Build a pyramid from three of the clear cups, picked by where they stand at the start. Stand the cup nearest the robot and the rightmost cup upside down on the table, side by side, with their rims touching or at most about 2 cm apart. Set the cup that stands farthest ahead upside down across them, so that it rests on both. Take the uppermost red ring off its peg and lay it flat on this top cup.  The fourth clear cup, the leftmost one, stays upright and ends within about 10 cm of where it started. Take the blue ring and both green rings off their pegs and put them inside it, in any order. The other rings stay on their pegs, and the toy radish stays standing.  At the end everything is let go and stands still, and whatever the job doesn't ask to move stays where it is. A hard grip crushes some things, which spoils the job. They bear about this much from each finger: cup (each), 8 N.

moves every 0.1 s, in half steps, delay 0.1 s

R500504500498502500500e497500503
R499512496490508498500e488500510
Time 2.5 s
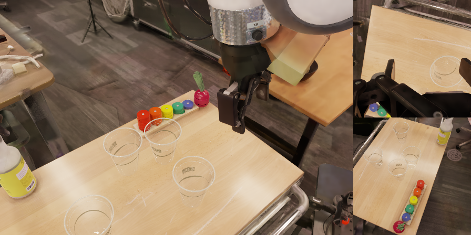C544 R533589342524597502440516422086e627499297

R497526493478520497500e473500521
R495542487464532496500e455502535
R490552488453546491500e437506551
R484556488443558489500e420510566
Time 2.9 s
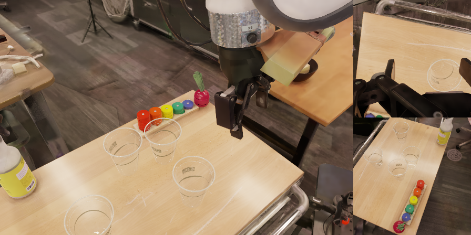C544 R533595340524596487432507427086e623500301

R471556491436568486500e405518577
R455554498430574484500e394526587
R440550511428580484500e386538595
R428548529425582485500e383548601
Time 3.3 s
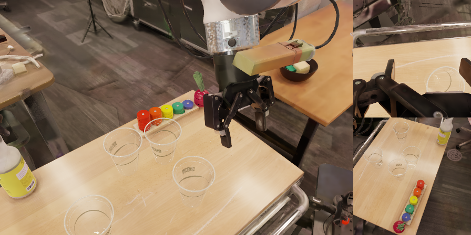C544 R531603338518587453413491451086e613501309

R419544551427586486500e385560603
R415544577429586488500e388572604
R414544602433586489500e395580603
R419544623439582490500e401588601
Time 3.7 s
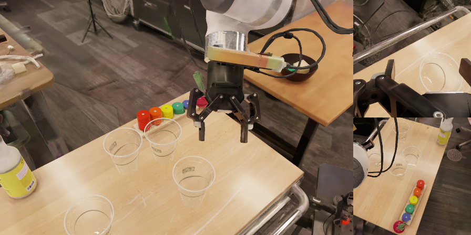C544 R522612344492563423401485498086e599508322

R428546640444578494500e411594595
R438546650452572495500e421596589
R451546653457564499500e433596581
R463542647466556498500e443592571
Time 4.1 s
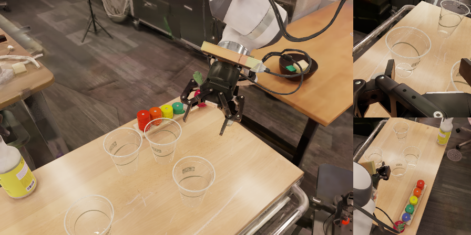C544 R513620364458541419410491542086e588519335

R474538636471548500500e453586561
R481530619477538501500e462574551
R487520593481528502500e473562539
R489508565485518501500e479546528
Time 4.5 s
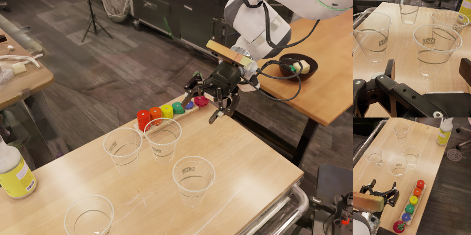C544 R510627383437531429424497565086e582530343

R489500541490510500500e488530518
R489492522492504498500
R489486514494500499500
R490484510494500501500
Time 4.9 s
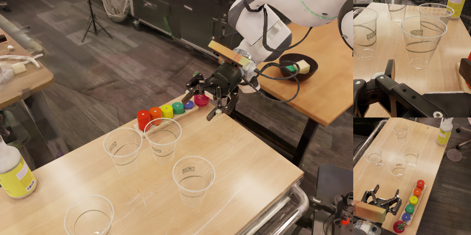C544 R510630388433530432428499569086e580534345

R492486510494500501500
R494488509494500501500
R496490509
R498494508
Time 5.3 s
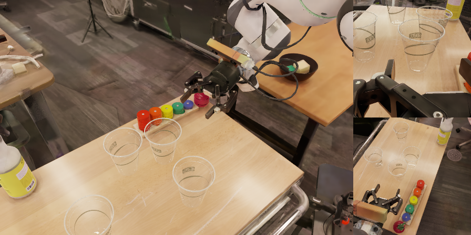C544 R509628388433528431428499569086e580534346

R499498506
hold
hold
hold
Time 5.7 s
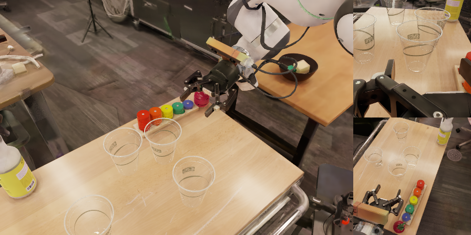C544 R509628389433528431428500569086e579535346

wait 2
R492510490
R484520482
R467546466
R451568452
R439584441
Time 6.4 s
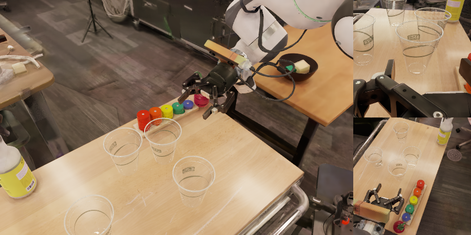C544 R506631387433525430428501569086e577537346

R434592436505502497500
R435580432509502498500
R436564430508502500500
R445544436510502500500
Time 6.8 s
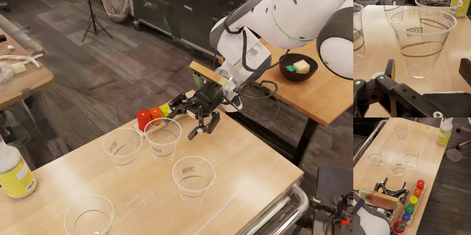C544 R497641378434525429428503569086e573541344

R452530442510502500500
R467522456510502500500
R477516466508502502500
R490512479508504502500
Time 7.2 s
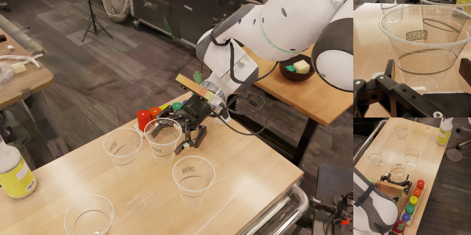C544 R488644370435526429427503568086e569543341

R498512489508504500500
R504512493508504500490
R504512493508504500490
R504510493508504500491
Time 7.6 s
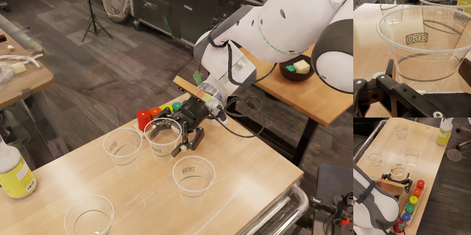C544 R487645369434525429427503569076e569543340

R504510493508504500500
R504506491506502501500
R502500490
R501494494
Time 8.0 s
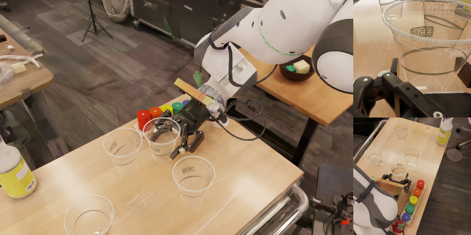C544 R488647369434527430428501569076e569542340

R500494498
R500494500
hold
R500442500
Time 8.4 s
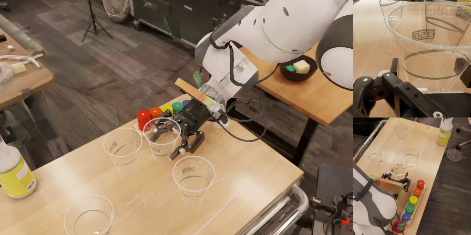C544 R488645368433527431428500570076e570540339

R500388500
R502394500
R507420497
R513462495497498493500
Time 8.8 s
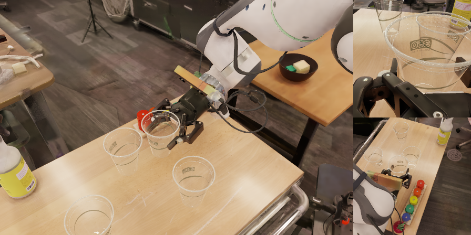C544 R486634369432526432429497570076e572535337

R514496493498498491500
R513512495498496489500
R511512496498496491500
R506506499498496491500
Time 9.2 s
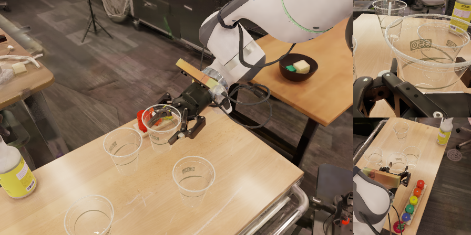C544 R487631368432526432429498570076e574531336

R502504502
R499502504
R497500503
R497500505
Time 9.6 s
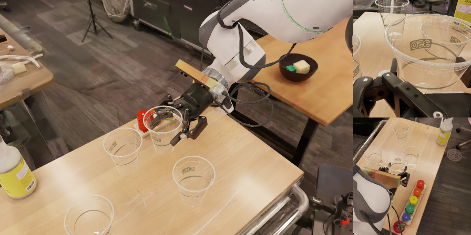C544 R488631368433528431429501570076e574531335

R497500505
R497500503
hold
hold
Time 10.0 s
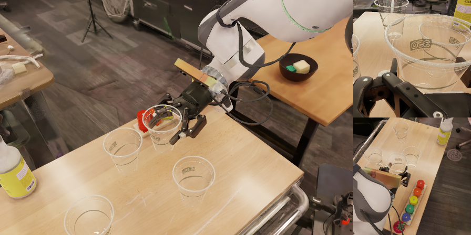C544 R488631368433529431428501570076e574531335

hold
hold
hold
hold
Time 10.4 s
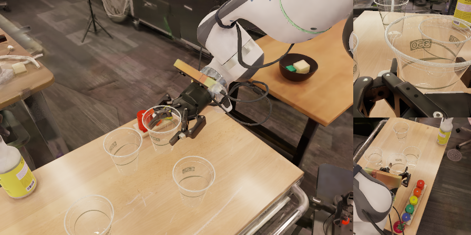C544 R487632368434529431428501569076e573532335

R500496498
hold
hold
hold
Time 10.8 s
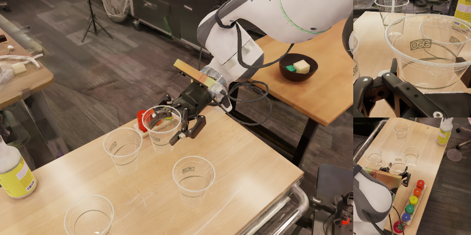C544 R487631368434528431428501569076e574532336

hold
R510484510503500505500
R518470520504500509500
R531456534520498529500
R544446543534494549500
R546448541549492566500
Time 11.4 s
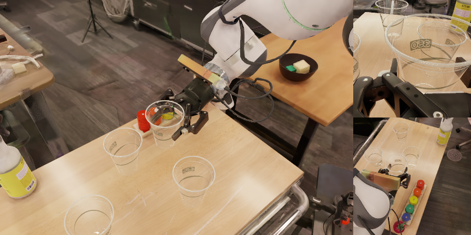C544 R490628372433527431427493568076e575532337

R547456535557492576500
R544466530562494582500
R541472526565496584500
R537474529567500585500
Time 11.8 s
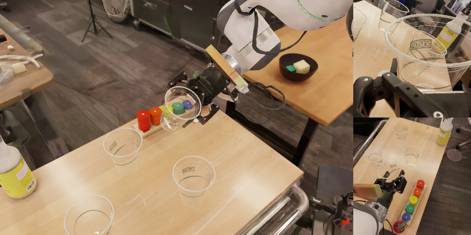C544 R497623379429520433433451556076e578531341

R534474530569504585500
R533478534569506583500
R535482537571508584500
R534486538572510582500
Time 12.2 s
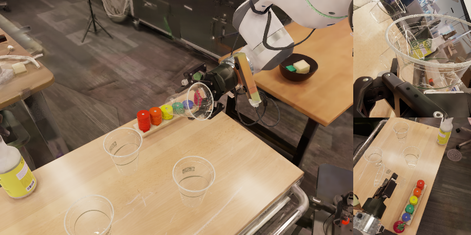C544 R503619384423512437461414532076e581531344

R534490538574512582500
R532494538576516581500
R532496540577518579500
R530498538577520577500
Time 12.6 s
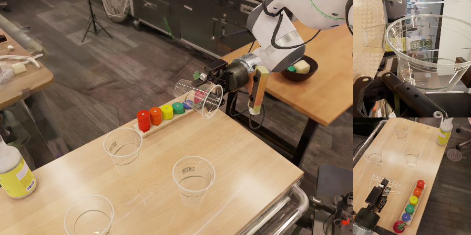C544 R510618390419503442499400497076e584533349

R529498537579522577500
R527502537579524575500
R525504536582526574500
R521508535582530572500
